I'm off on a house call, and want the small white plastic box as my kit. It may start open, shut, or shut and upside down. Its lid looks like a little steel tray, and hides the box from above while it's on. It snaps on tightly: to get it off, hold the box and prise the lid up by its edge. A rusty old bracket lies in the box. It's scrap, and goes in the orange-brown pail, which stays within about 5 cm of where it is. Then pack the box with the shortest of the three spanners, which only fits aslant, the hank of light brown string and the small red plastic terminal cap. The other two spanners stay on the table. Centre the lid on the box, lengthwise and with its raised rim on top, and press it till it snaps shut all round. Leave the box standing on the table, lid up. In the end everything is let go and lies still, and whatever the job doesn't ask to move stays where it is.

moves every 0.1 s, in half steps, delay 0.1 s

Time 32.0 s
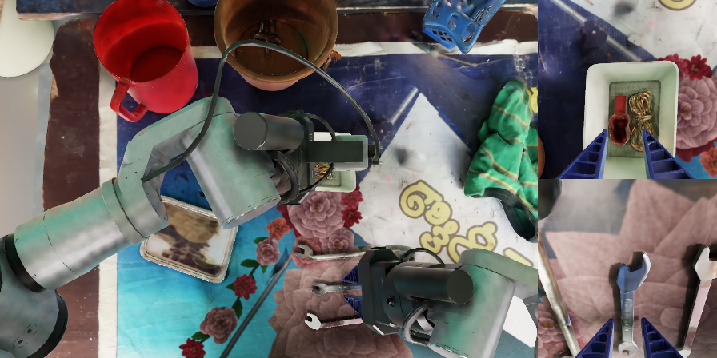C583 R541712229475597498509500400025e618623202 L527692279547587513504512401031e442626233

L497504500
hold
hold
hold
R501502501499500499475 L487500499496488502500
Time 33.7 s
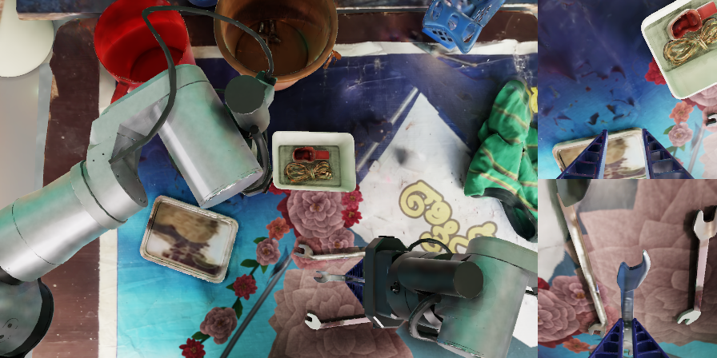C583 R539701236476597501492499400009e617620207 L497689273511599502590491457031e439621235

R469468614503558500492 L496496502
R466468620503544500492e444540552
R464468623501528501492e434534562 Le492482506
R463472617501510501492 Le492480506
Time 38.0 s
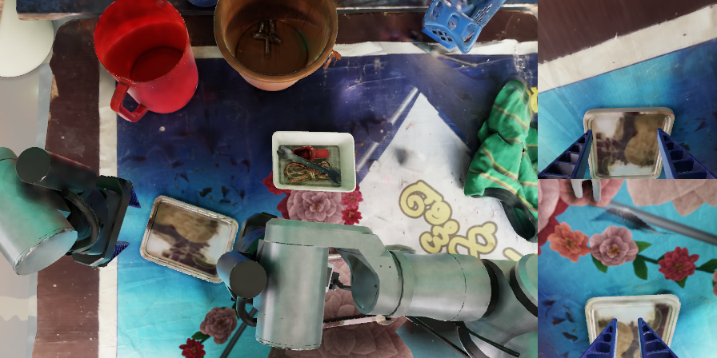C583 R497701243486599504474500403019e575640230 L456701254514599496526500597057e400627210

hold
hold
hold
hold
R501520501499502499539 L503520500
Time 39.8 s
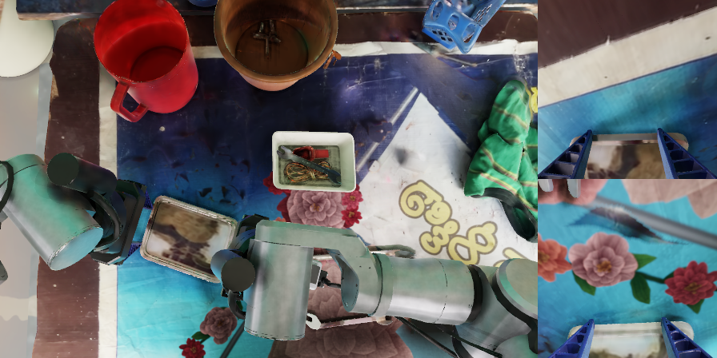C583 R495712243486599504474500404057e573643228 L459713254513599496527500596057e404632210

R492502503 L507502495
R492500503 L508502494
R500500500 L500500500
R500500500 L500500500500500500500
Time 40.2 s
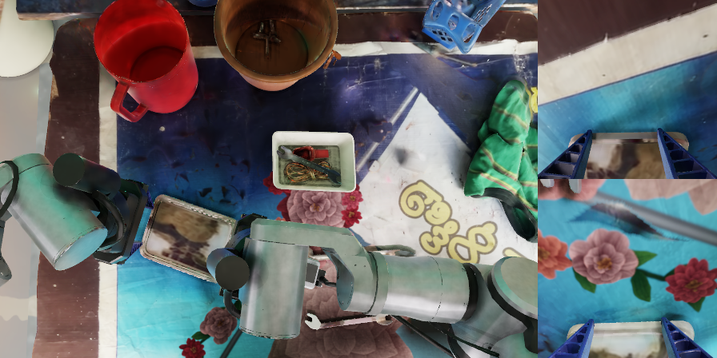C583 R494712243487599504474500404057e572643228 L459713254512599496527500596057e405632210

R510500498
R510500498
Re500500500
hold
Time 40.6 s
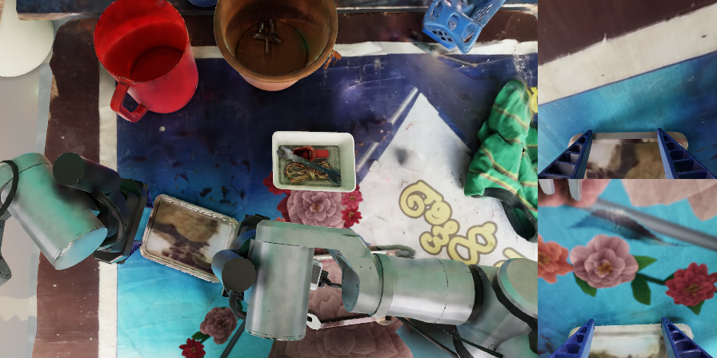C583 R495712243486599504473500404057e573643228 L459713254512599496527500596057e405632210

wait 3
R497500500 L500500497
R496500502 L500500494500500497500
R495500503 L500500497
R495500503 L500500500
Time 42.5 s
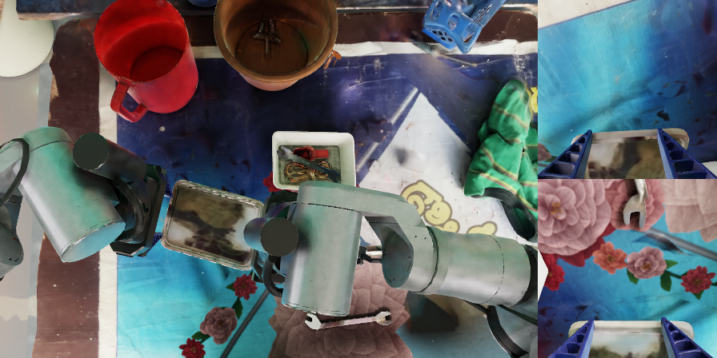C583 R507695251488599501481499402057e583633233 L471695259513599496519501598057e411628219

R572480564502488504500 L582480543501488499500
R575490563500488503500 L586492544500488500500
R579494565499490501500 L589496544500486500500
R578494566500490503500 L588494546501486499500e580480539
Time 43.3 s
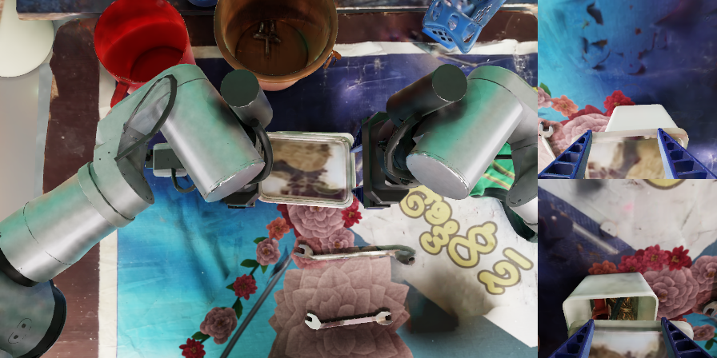C583 R541691276488599499502499400057e599620231 L505691276514599500500500600057e442624234

R511494518 L522498514
R498494509 L509496505
R489494504 L503498503
R490496502 L503498503
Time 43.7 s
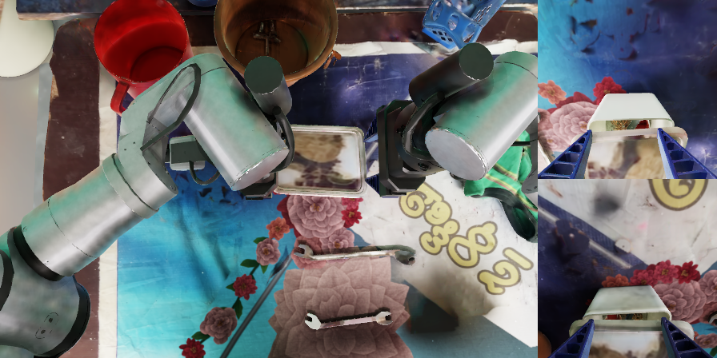C583 R545691279487599499502499400057e600619231 L508691278513599500497501600057e448622235

R490496502 L503496503
R490496502 L504496501
R493496502 L504498501
R493498502
R494498500 L503498500
R494498500 L503498500
R494498500 L503498500
R496498499 L506498500
L506498500
L504498498
L504498498
L504498498
L504498498
L504498498
L504498498
L504498498
R494512498 L503510500501504499500
R494524495500504500500 L501522501501508499500
R494526495 L503524500
R498522496 L505520497
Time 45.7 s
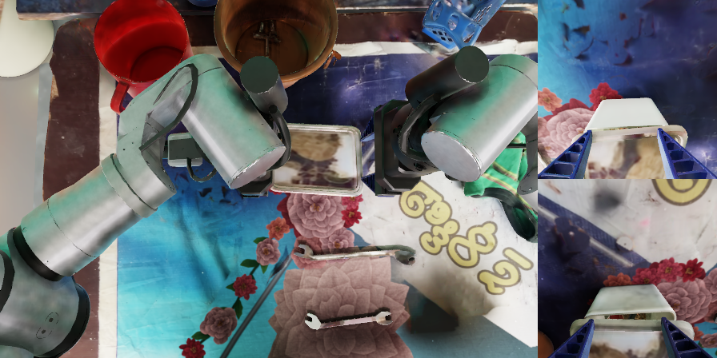C583 R544693279487599500500500400057e599620230 L508694279513599500500500600057e448623235

R499512499 L505512497
R497506497 L505504497
R503504497 L501502499
R507504498 L496502499
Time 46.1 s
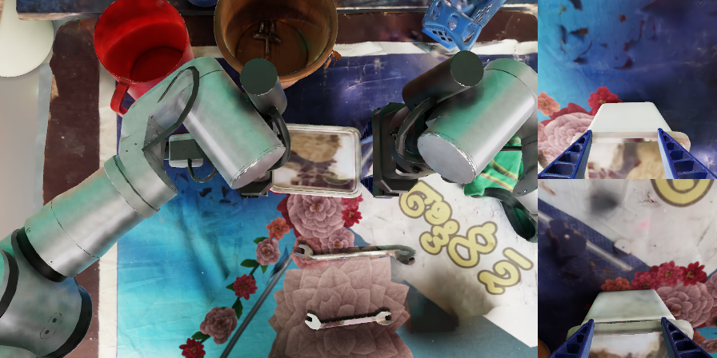C583 R544695279487599500500500400057e599621230 L508695279513599500500500600057e448624235

R514502499 L489502498
R520500499 L483500498
R518502500 L486502498e486492504
R514504499 L490502499e492492503
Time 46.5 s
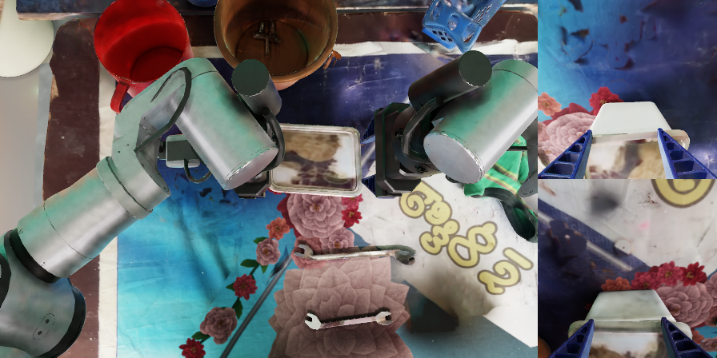C583 R545694279485599500501500400057e600621229 L507695279515599500500500600057e446624235

R513504498 L490502502
R513504498 L492502501
R511504499 L492504501
R508502499 L492504501
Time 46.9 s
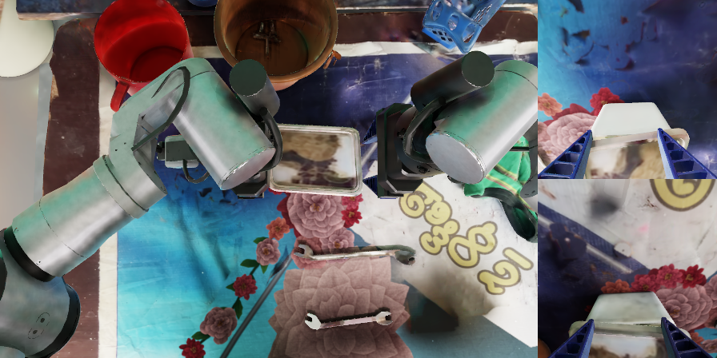C583 R545695279486599500500500400057e600621229 L507695279515599500500500600057e445623235

R506502500 L493502499
R506502500 L496502499
hold
hold
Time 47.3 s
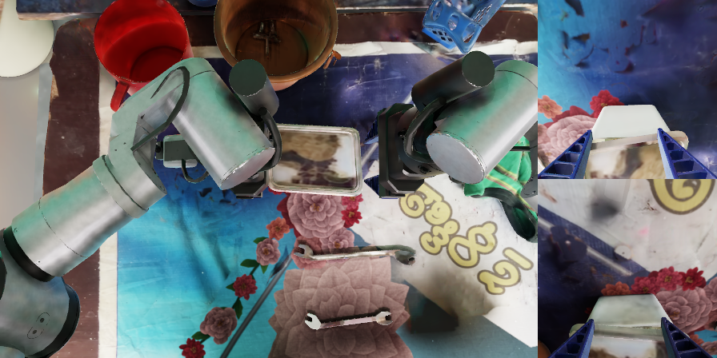C583 R546695279486599500501500400057e600620229 L506695279514599500500500600057e445623235

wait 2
R500480500500500500507 L494478500
R501458499500500500507 L490456499
R465464504501498496500 L458444503
R432486504502498489500 L426444502
R408502499501498487500 L434462503
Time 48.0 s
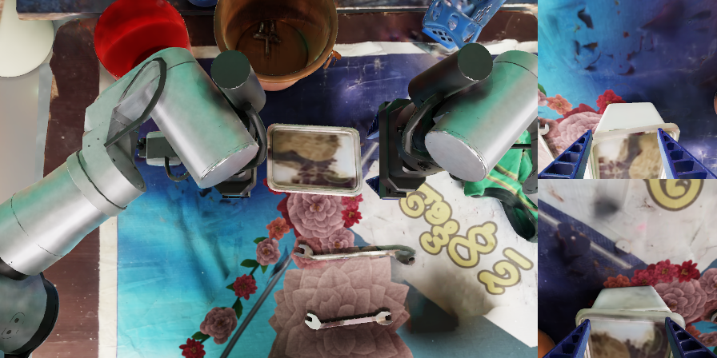C583 R543690279490600499500499400064e598619232 L499687279514599500500500600057e440620235

R404506500500498484500 L460476500
R428512500501498490500 L483490498
R455518500500498494500 L494496500
R483522501
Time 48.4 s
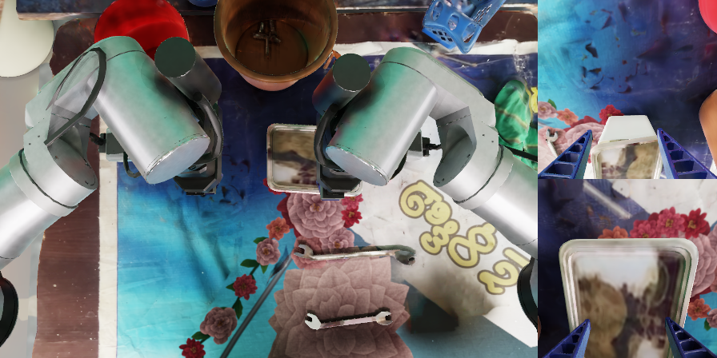C583 R527692279498600500501500400064e584621240 L491683279514599500500500600057e432618235

R492520501
R500516500 Le496486504
R500516497e501494501 Le495484503
R500510497e503492503
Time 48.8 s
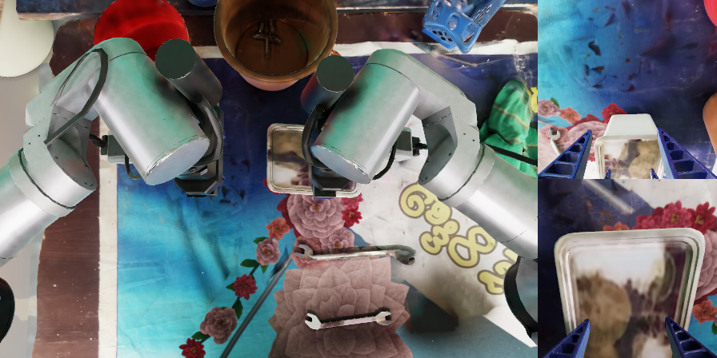C583 R525694279499600500501500400064e581622240 L491683278514599500500500600057e431618235

R501508496
R501508496
R500508497
R500508497
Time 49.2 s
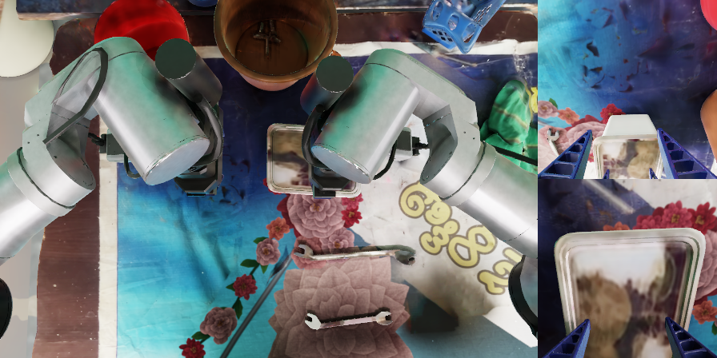C583 R525695279499600500501500400064e581621241 L491683279514599500501500600057e431617235

R501508496
R501508496
R500508497
R500508497
R501508496
R501508496
R500508497
R500508497
R501484496
R501462496
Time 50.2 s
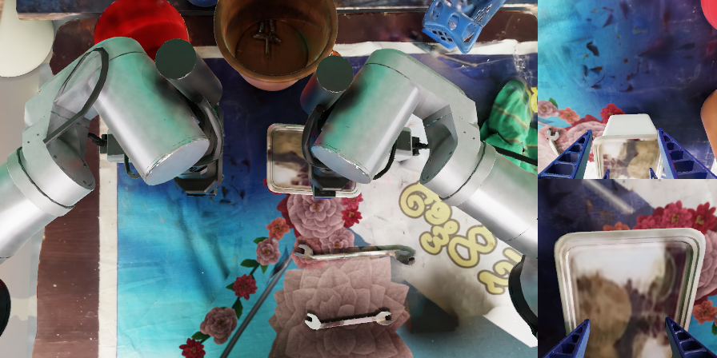C583 R526694279499600499500499400064e582620241 L491683279514599500500500600057e431617235

R497430500
R493408502
R495424503
R495450503e506456511
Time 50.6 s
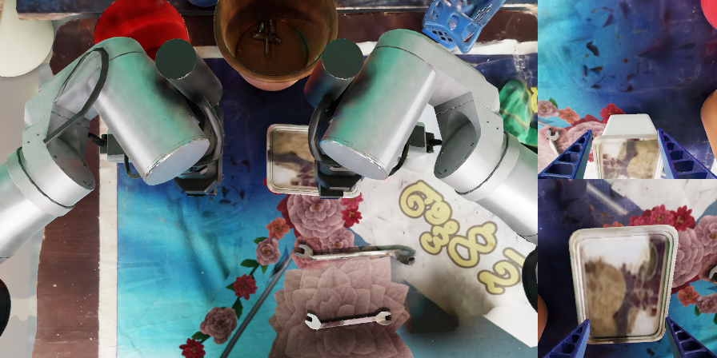C583 R526681278500600499500499400064e583615242 L491683279514599500500500600057e431617235

R497476500e505468507
R499492501
hold
hold
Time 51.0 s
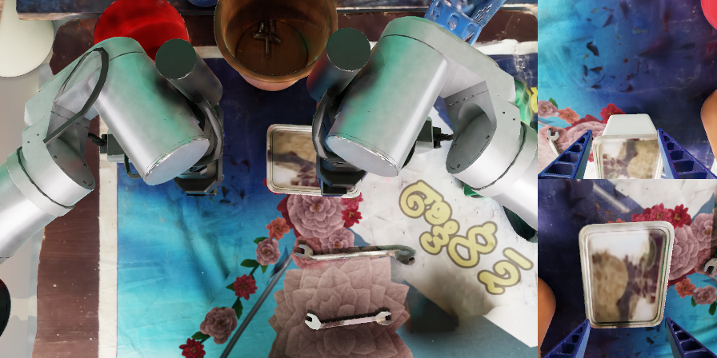C583 R526676279500600499500499400064e583610244 L491683279514599500500500600057e431617235

hold
hold
hold
hold
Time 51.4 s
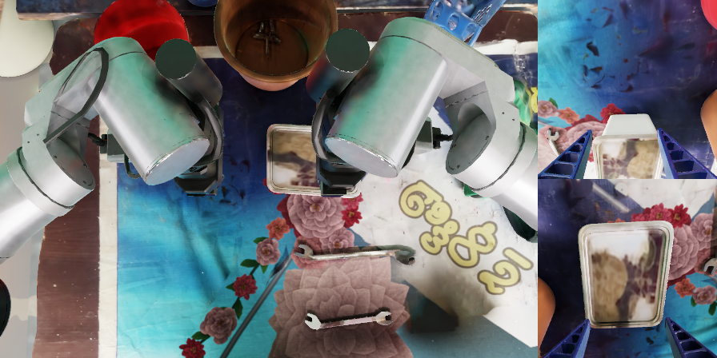C583 R526676279500600499500499400064e583610244 L491683279514599500500500600057e431617235

hold
hold
hold
hold
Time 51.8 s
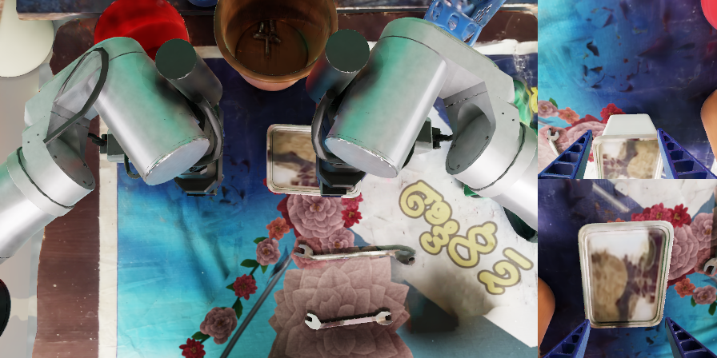C583 R526676279500600499500499400064e583610244 L491683279514599500500500600057e431617235

hold
hold
hold
hold
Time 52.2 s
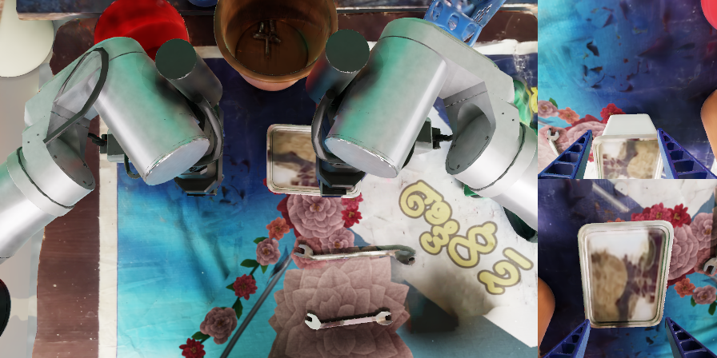C583 R526676279500600499500499400064e583610244 L491683279514599500500500600057e431617235

done
